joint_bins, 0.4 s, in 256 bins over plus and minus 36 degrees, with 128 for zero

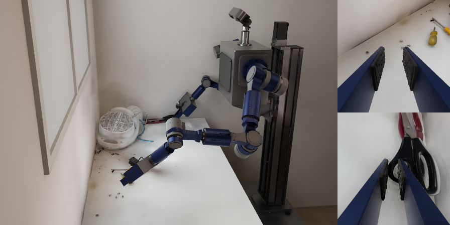R joints 73 -93 -81 -126 -2 70 -14, 308 -348 34, 62 -12 -77, 2 -98 18, 13. L joints -114 -44 101 -78 -79 64 46, 590 526 131, 55 -46 -70, -63 -78 0, 26. Camera 557 1775 858, -10 -93 -34, -99 10 0

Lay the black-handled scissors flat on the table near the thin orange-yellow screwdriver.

110 123 117 85 126 153 120 0 128 128 128 128 128 128 128 77
